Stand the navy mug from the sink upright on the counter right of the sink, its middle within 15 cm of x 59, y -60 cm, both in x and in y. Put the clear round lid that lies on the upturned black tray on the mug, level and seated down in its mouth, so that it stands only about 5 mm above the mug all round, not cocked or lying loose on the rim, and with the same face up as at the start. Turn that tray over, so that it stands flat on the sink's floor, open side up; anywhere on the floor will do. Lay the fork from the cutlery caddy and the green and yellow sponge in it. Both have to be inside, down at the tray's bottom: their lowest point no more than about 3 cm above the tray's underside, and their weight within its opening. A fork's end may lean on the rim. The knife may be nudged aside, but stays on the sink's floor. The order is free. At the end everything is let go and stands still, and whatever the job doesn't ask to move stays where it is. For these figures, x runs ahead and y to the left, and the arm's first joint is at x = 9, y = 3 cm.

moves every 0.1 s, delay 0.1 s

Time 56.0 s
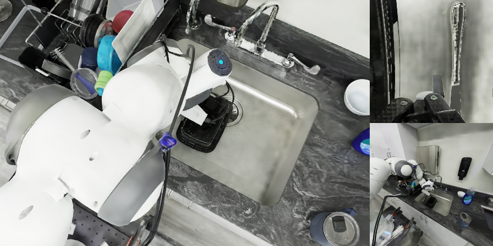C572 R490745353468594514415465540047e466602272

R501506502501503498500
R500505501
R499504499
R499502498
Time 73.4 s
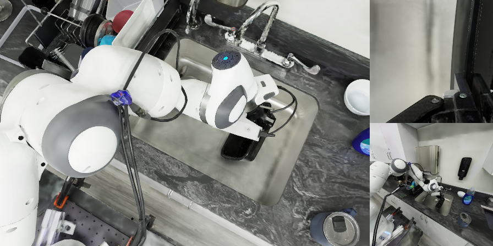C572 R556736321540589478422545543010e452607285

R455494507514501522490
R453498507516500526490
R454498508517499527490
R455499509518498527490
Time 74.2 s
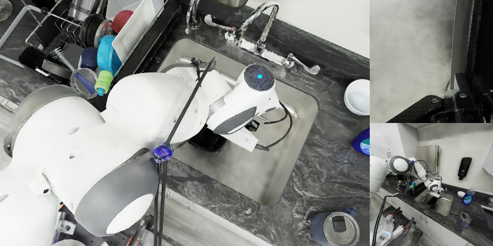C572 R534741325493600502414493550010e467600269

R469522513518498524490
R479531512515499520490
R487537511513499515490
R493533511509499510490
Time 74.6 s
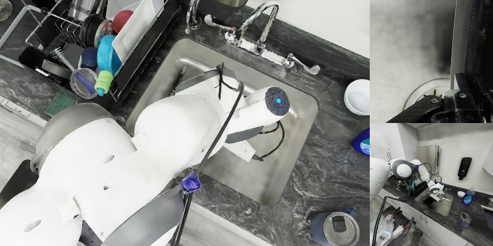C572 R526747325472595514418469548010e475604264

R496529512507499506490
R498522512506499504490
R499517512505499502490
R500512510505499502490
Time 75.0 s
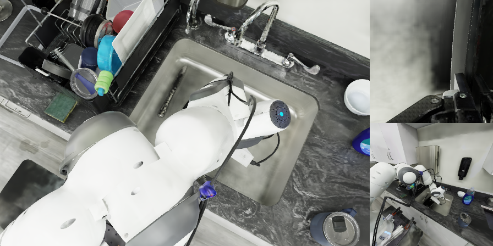C572 R525755326467593516420463547010e480611263

R499513507504499501490
R499515506504499501490
R498517506504499501490
R498518506503500501490
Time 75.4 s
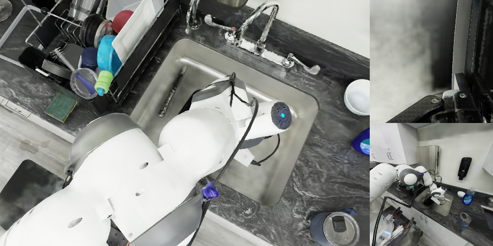C572 R526756327466593517420462547010e481613263

R497520506503500501490
R497519506503499501490
R497516506503499501490
R497512506503499500490
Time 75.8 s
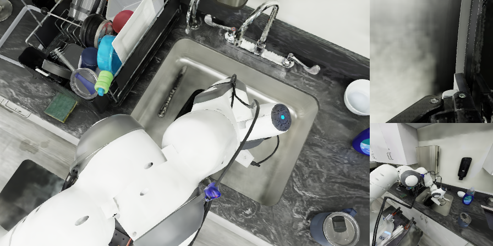C572 R526759327466592517420462547011e481615264

R497510505503499500490
R497508505503499500490
R497507505503499500490
R498506504
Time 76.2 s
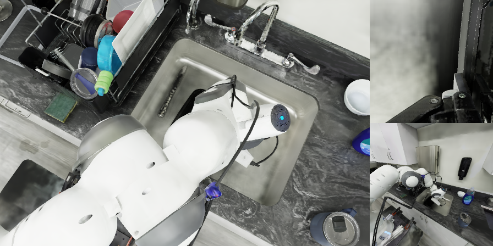C572 R525760328465592518420461546011e482616264

R500505503
R500505503
R500505502
R500505502
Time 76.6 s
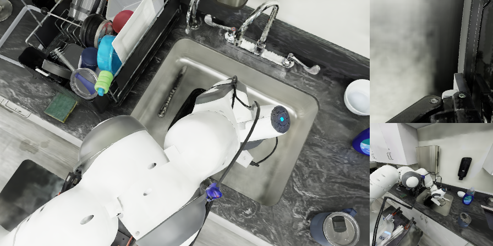C572 R525760328465592519420460545011e482616264

R500505502
R500505502501501499533
R500505502501501499533
R500505502500501499533
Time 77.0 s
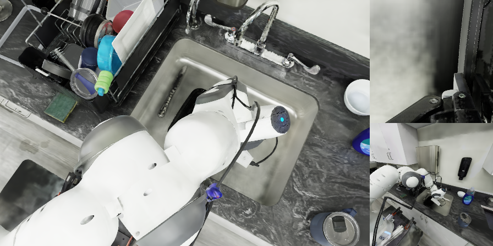C572 R525761328465592519420460545019e482617264

R501501501500501499524
R503496501500500499515
R504492501500500499506
R503492501
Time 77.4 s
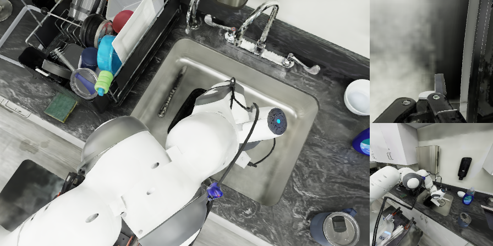C572 R525763329466592520420460545044e483618264

R501494499
R498495498
R497496497
R497496497
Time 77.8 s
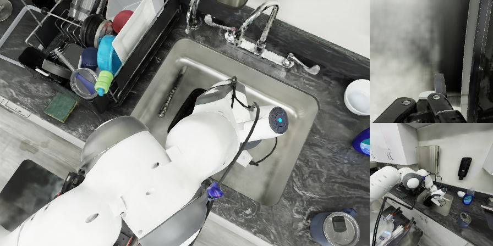C572 R526762329466592520420461545044e483618264

R497497497
R496497496
R496498496
R496499496
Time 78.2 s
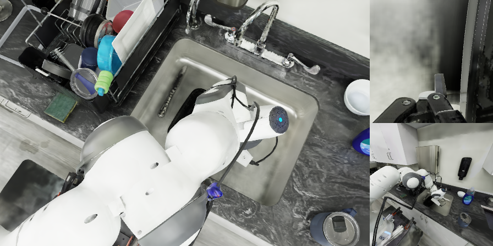C572 R525762329466592520420461545044e482617264

R497499497
R499500498
hold
hold
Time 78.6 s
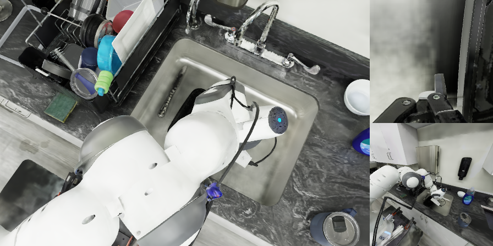C572 R525762328466592520420460545044e482616264

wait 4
R506486498
R511472495
R507452490
R501436486
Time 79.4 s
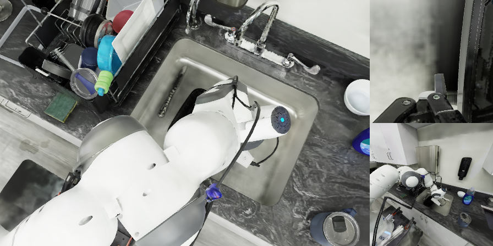C572 R527757328466592519420461545044e481612263

R480431483
R461432481
R445437480
R436440481
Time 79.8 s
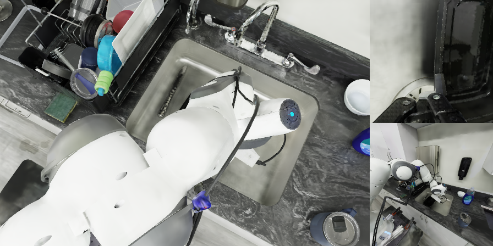C572 R522738324465592519419461544044e474598258

R437451483499501498505
R442461484498501496505
R447470486497501494500
R462481490498501494500
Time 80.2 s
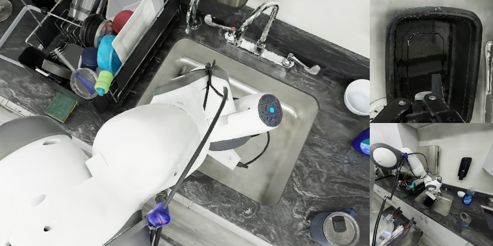C572 R505725319465592516419462544049e462583253

R464488491497501492509
R463492491497501490509
R459495490495500488506
R467495492496500490500
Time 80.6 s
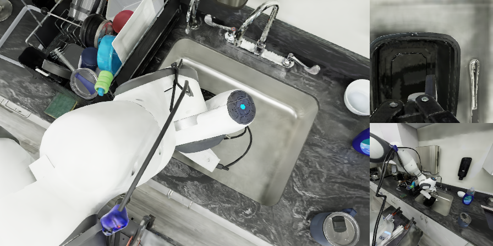C572 R494722316470595513417468546058e453576250

R465494491495499489508
R465493491495499488509
R461494489495499487507
R469494493496499489500
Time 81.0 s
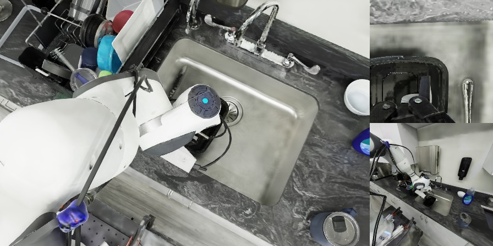C572 R482722313478597507414477546066e444572248

R467493493496498489509
R466492492496498488509
R461493492496498487506
R469493495497499489500
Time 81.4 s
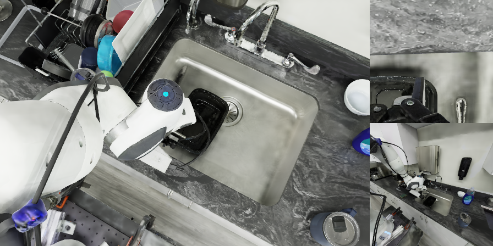C572 R471721309486599500412488546075e437569245

R466493497498499489508
R465492498498499489508
R460493499498498489506
R468493501499498491500
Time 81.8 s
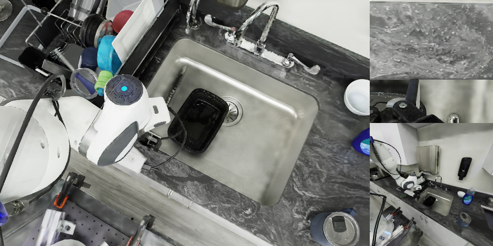C572 R460720306495600495411498545083e430566242

R466493507501498492504
R465494511503499492500
R460495515503499492500
R467496514504499493500
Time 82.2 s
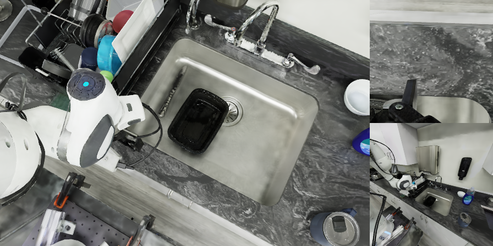C572 R449719306502600493411505545087e425565239

R467496519505498495500
R467496524507499496500
R463496529508499497500
R469497526507499497500
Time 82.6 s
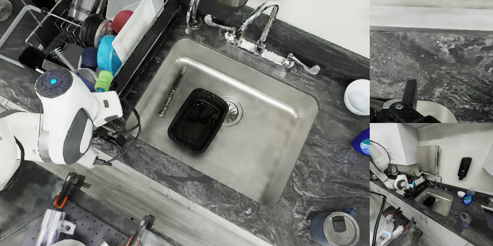C572 R438719309505600496411507544087e422565239

R467498527507498498500
R466499530508498498500
R461499534508499499500
R467501530507499500500
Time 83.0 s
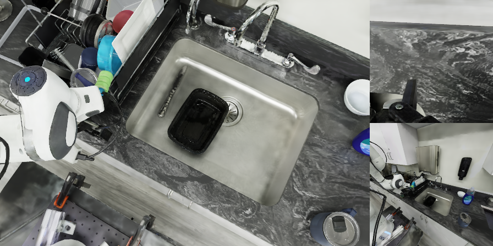C572 R429718314508600501411507544087e420565239

R464502533507499500500
R462503536507499500500
R456504540508499501500
R461505535507499502500
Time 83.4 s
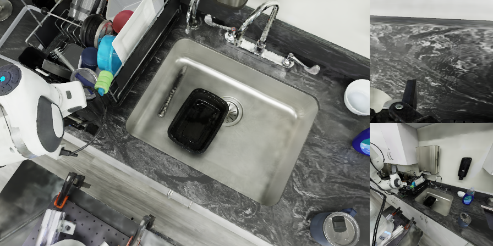C572 R420717320510599507411506545087e419565241

R460505535506499502500
R461505535506498502500
R461504535506498502500
R463504533506499502500
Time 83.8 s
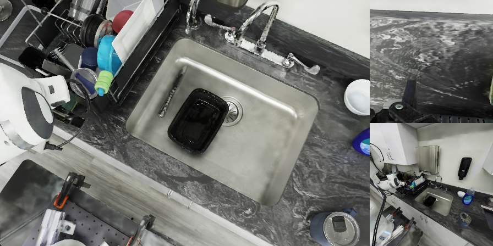C572 R411717325511599511410505544087e419566245

R471505528505499503500
R475505525504499503500
R479505523504499503500
R480505522504499503500
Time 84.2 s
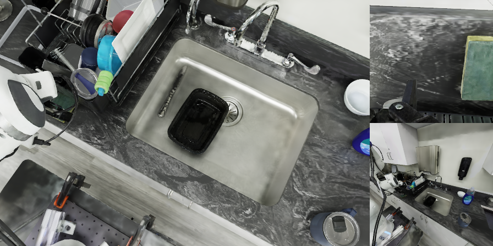C572 R405717329511598514411504545087e418567248

R481505520503499503500
R481505519503498503500
R481504519503498502500
R482504519503498502500
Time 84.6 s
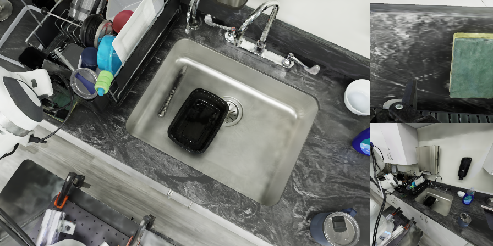C572 R402718331511598516411503545087e418568249

R483504518503499502500
R486504516502499503500
R488504514502499503500
R490504513501498502500
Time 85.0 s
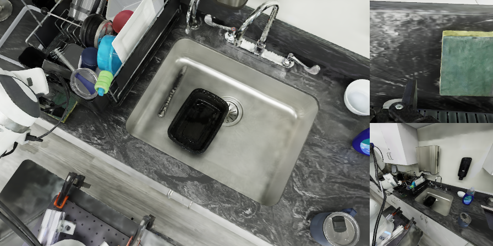C572 R400717332511598517411502545087e418568251

R490504512501498502500
R490504512501498502500
R490504511501498502500
R491504510
R493504507
